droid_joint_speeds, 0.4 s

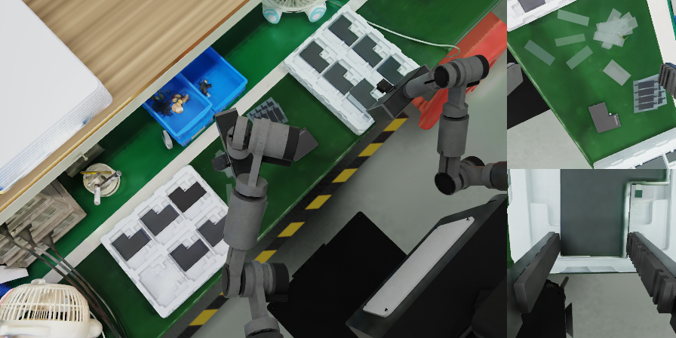R joints 116 -98 -68 -114 -13 120 -26, 365 -365 77, 27 0 -96, -2 -100 -1, 43. L joints -149 -120 128 -67 -19 122 -121, 470 62 257, 10 -3 -99, 90 -42 10, 86. Camera 268 208 1187, 18 -17 -97, -70 -72 0

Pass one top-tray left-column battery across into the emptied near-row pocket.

[0.63, -0.46, -0.49, 0.75, 0.24, -0.11, -0.38, 0.66, 0.00, 0.00, 0.00, 0.00, 0.00, 0.00, 0.00, 0.06]
